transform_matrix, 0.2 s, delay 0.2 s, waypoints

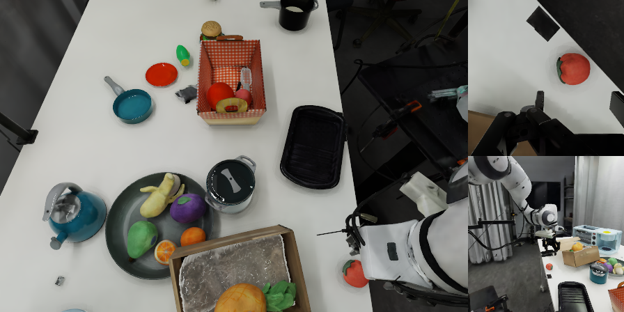R 588 186 132, -3 -1 -100, -29 96 0, 71. Camera 838 122 677, -19 -41 -89, -90 43 0
matrix: -0.958 -0.287 -0.031 0.588 -0.287 0.958 -0.008 0.186 0.032 0.001 -0.999 0.132; gripper: 0.071

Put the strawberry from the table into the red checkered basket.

matrix: -0.928 -0.372 0.002 0.577 -0.372 0.928 0.004 0.191 -0.003 0.003 -1.000 0.119; gripper: 0.072
